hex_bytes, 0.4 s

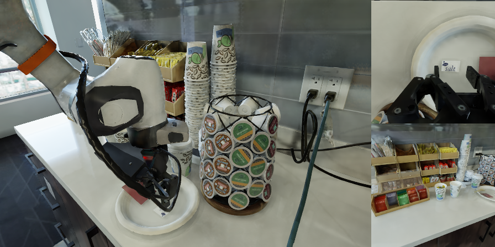R -86 400 410, 2 100 -3, -74 4 68, 53. Camera 453, -2 42 91, 100 4 0

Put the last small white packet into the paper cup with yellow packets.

80B7B98487B080B803655
